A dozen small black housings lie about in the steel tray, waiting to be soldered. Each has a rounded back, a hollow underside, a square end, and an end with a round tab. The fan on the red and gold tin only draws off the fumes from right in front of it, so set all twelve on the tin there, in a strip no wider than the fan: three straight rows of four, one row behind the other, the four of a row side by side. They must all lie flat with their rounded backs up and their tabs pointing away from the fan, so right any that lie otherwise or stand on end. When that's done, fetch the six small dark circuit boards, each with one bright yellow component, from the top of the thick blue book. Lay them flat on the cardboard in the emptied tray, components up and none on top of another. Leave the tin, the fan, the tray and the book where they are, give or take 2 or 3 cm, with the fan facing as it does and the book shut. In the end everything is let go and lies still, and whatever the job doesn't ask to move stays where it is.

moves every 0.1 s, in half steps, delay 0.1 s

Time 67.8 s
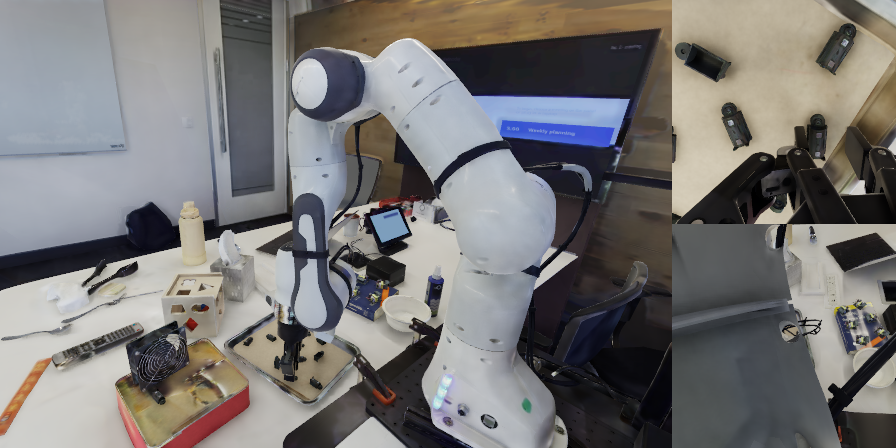C520 R482662408501600499489499401033e504494398

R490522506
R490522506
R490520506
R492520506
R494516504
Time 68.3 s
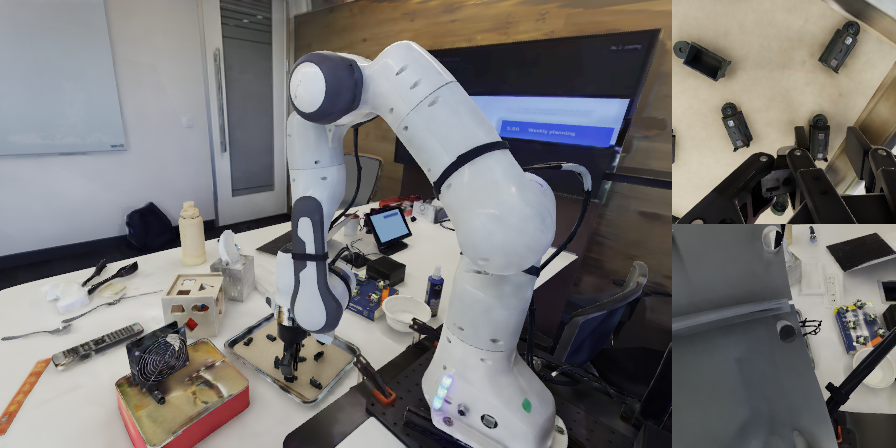C520 R481663409500600499489499401033e503495398

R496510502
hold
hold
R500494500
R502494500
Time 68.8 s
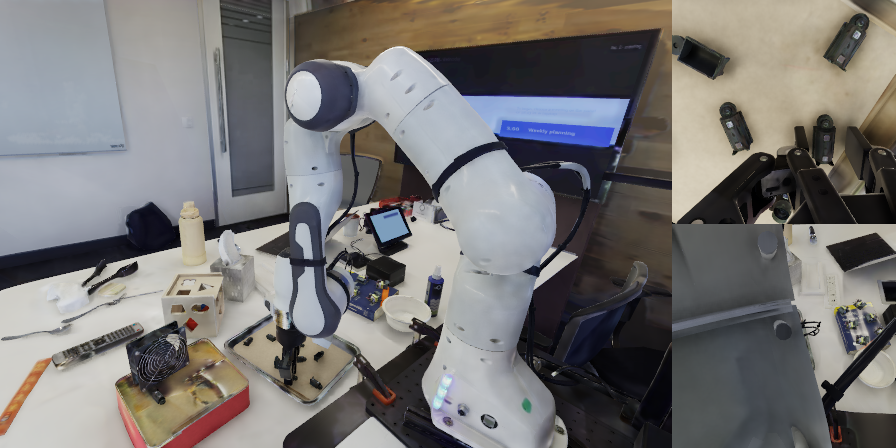C520 R480665409500600500489500401033e502497398

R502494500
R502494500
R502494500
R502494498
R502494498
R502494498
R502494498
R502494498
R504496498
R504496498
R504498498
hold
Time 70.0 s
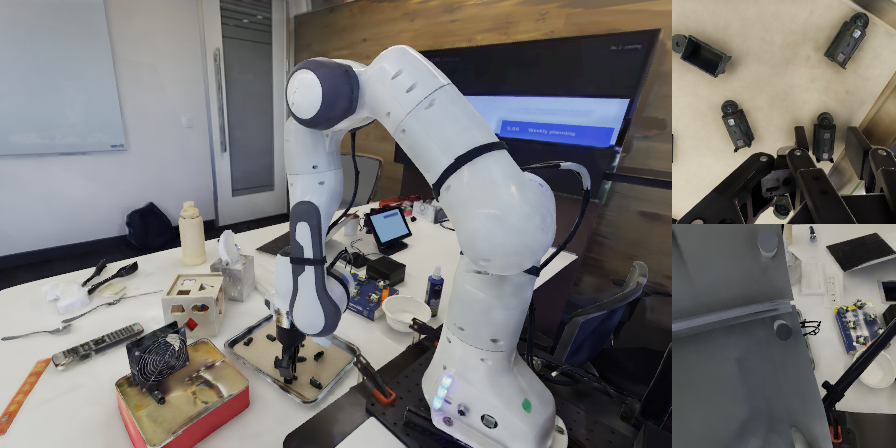C520 R480665409500600500489500401033e502497398

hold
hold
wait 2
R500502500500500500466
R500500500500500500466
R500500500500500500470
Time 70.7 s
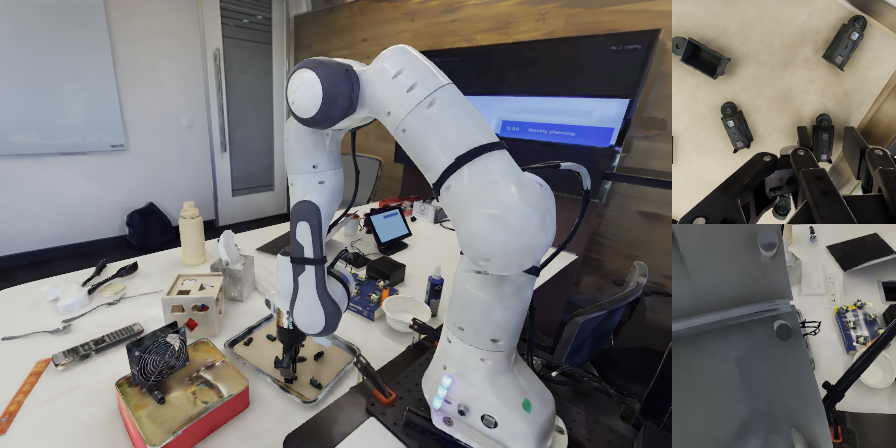C520 R480665409500600500489500401019e502497398

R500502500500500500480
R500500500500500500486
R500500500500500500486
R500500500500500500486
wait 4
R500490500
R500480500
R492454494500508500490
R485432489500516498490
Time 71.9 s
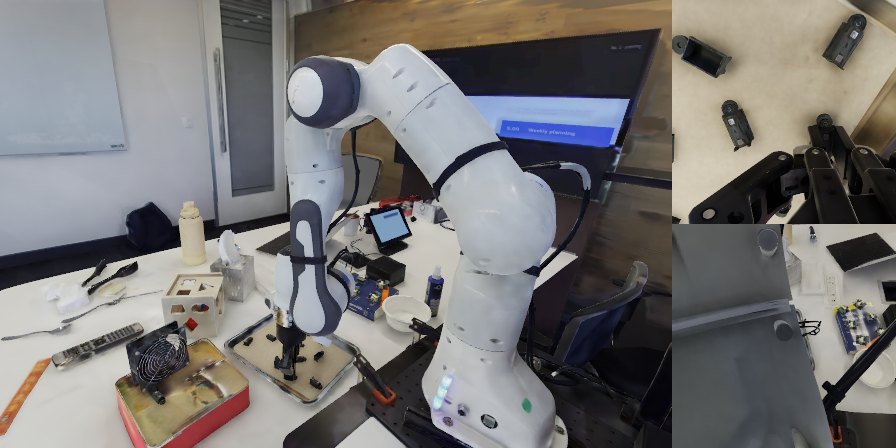C520 R480663409499600500488500401014e503494397

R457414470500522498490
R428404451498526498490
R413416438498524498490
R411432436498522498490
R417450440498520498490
